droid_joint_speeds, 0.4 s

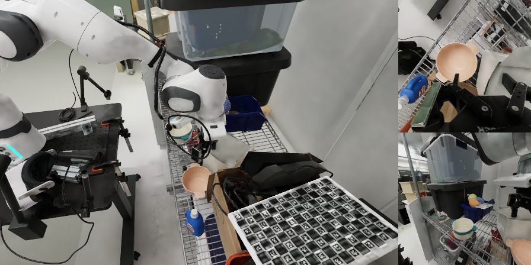R joints -14 49 -1 -79 -1 127 28, 708 -180 139, -2 -1 -100, 67 74 -2, 84. Camera 613 -675 776, 9 69 -72, 99 -13 0

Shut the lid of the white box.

[-0.02, -0.11, 0.00, -0.08, 0.01, -0.02, -0.02, 0.50]
